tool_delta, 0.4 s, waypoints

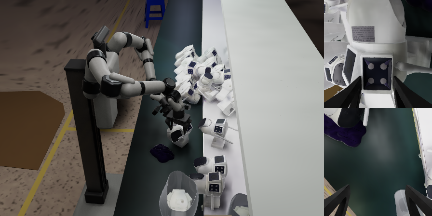R 81 1032 1313, 1 100 0, 89 -1 -46, 72. L 77 1129 1544, 54 57 -62, -45 82 36, 41. Camera 1278, 0 56 83, 100 0 0

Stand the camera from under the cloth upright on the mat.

R501502498500500500501 L499497503503499502459
